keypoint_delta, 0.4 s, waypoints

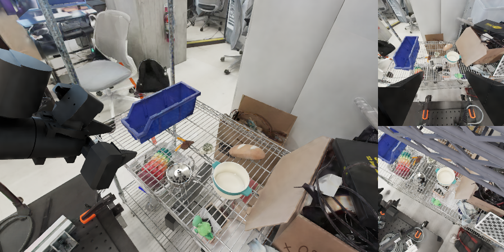R -130 287 264, 56 62 55, 70 0 -72, 86. Camera 649, 2 68 74, 100 -3 0

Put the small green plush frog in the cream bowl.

R520519503508505495495512484
